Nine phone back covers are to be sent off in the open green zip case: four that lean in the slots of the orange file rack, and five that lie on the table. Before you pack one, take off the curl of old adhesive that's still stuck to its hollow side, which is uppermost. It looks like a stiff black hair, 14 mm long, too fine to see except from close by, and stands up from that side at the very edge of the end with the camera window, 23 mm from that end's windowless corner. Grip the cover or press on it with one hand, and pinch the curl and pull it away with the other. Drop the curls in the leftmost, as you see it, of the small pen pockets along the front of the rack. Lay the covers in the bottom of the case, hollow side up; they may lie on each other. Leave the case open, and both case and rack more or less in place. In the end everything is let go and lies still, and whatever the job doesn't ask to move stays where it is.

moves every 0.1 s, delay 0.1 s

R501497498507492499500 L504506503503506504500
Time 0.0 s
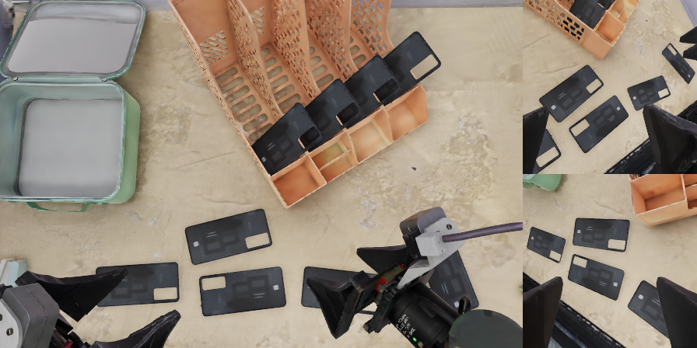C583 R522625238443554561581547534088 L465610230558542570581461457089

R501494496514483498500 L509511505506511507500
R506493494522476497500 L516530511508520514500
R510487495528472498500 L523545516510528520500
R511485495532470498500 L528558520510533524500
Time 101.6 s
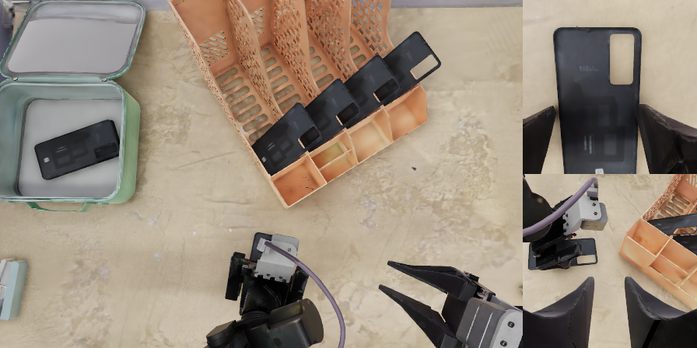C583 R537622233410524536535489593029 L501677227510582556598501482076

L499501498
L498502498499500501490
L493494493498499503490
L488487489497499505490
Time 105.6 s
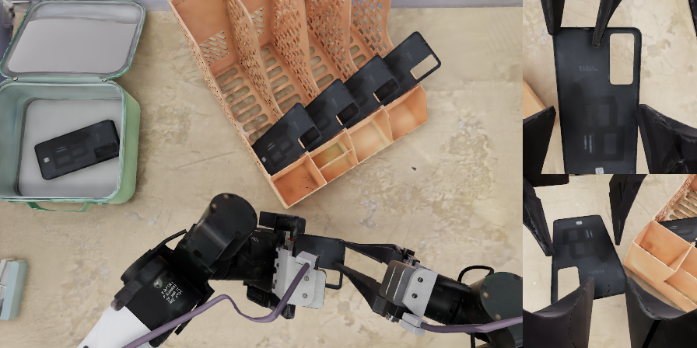C583 R524637239410524536535491593029 L514645235583555492489501401076

hold
hold
R499499500501500499472
R499498500502501498472
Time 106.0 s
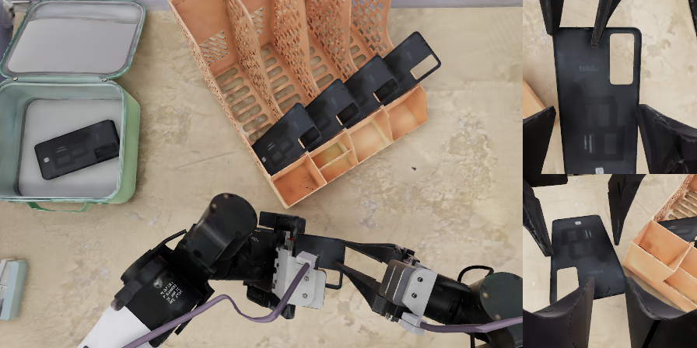C583 R524637239410524536535491593023 L514645235583555492489501401076

R499498500502501498483
hold
R501498500
R501499500
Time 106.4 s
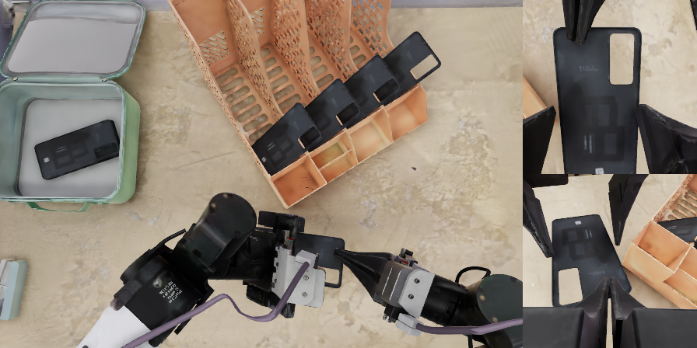C583 R524637239410525537536490593002 L514645235583556492490501401076

R501498499500500499500
R501497499499501499500
R499493499
R496487500
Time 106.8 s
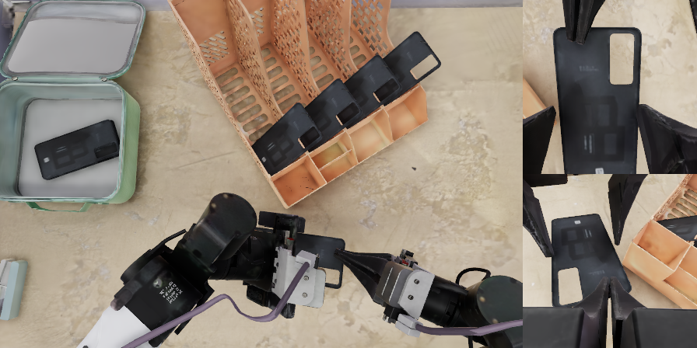C583 R524637239411525537536490593002 L514645235583555492489501401076

R494483500499499500500
R493481498
R501481495499498500500 L498502501
R509482491 L496503500500500501490
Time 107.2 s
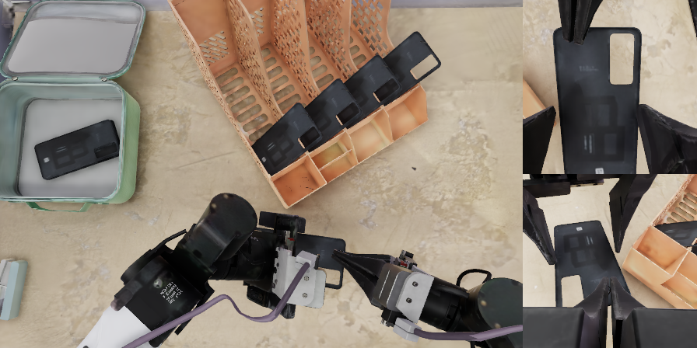C583 R522634238411526537536490593002 L515645235583555492489501401076

R513484501498503498500 L480505504499499504490
R513487511498507496500 L464507508498499507490
R501501527493510491500 L441507519498496509490
R491514540489513487500 L426504525498494510490
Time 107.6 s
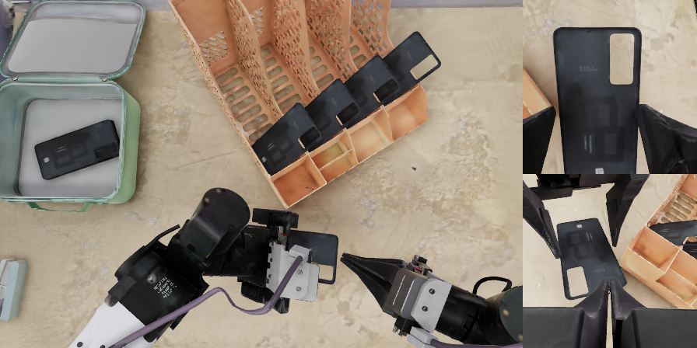C583 R525629239413528540539490592002 L510646237581558493492500400076

R483523548485514484500 L420499528499494509490
R479531550482515482500 L421496527499495509490
R481528551482517483500 L423495525499497509490
R481519551485518484500 L424497523498498509490
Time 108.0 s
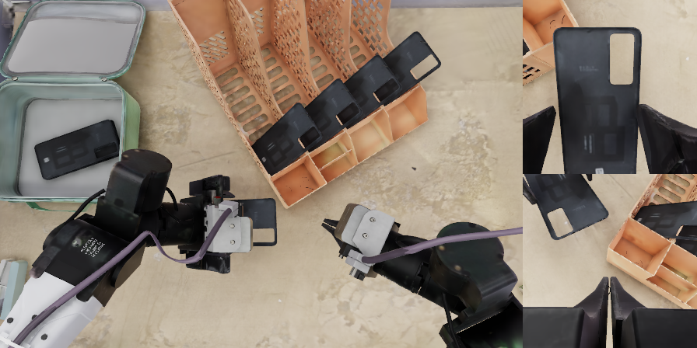C583 R518636252423548542546496589002 L485646250576565504505500400076

R481516549489516487500 L424502522496497509490
R481518544491514490500 L423508521493497510490
R488524532494510494500 L423511520492496510490
R492526523497507497500 L423509520492496510490
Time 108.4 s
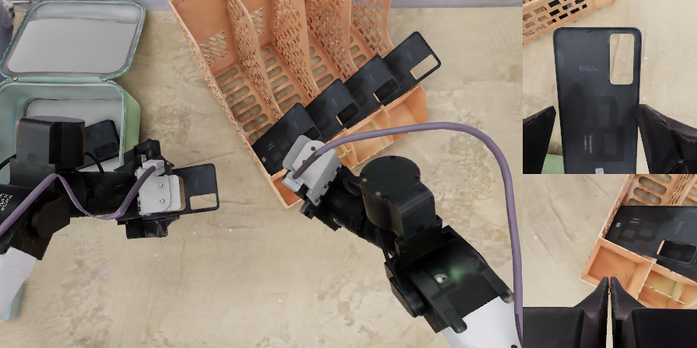C583 R511642267436562545556498583002 L462644263570570513515503401076

R497530513498504499500 L422508520492495511490
R496531511500503501500 L422508518492495511490
R497531507 L423508517491495510490
R499533503498502501500 L423509515490495510490
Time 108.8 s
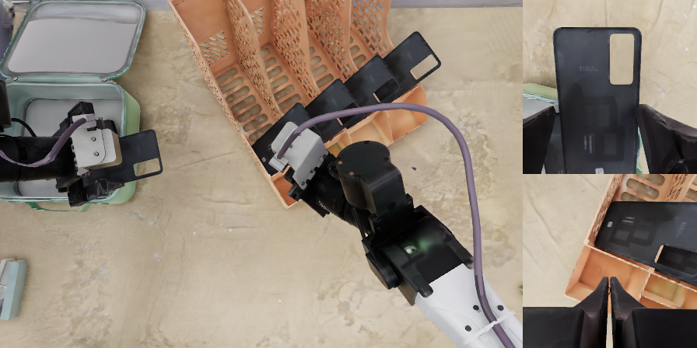C583 R510651271440566546559498581002 L438643276562576520525505403076

R500524502 L428511518492495509490
R499513503 L433513520494495508490
R499507502 L451528515496496507490
R499506502 L466540512497498505490
